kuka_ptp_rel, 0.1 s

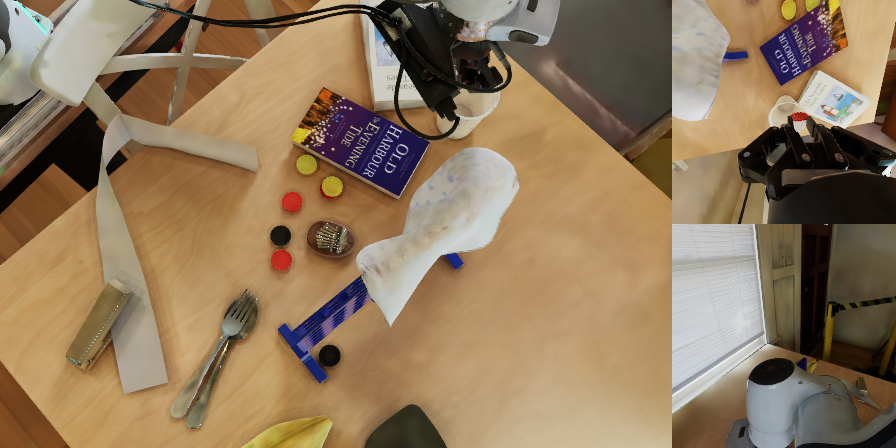R joints 47 32 -14 -105 17 139 -47, 544 381 160, 2 10 -100, -94 33 2, 30. Camera 687 -45 941, -16 20 -97, 77 64 0

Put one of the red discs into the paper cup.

PTP_REL {A1 -0.33, A2 2.21, A3 0.46, A4 1.92, A5 -0.29, A6 -0.12, A7 1.03}
GRIP(0.0)
